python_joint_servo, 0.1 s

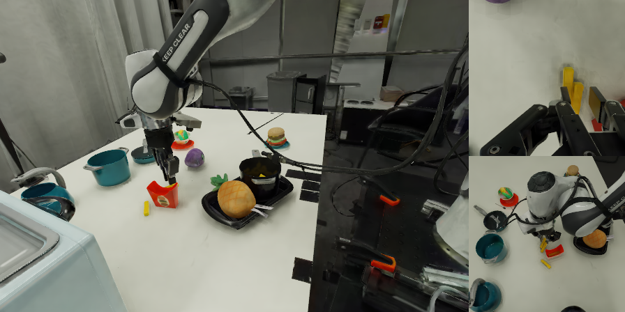R joints 2 49 10 -88 -10 136 -58, 684 135 42, -1 1 -100, -96 27 2, 27. Camera 183 480 407, 53 -71 -47, -82 -57 -6
arm.servo_j([0.042, 0.858, 0.176, -1.531, -0.177, 2.371, -1.015])
arm.gripper.move(0.027)

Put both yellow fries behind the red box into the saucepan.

arm.servo_j([0.057, 0.913, 0.159, -1.476, -0.188, 2.380, -1.001])
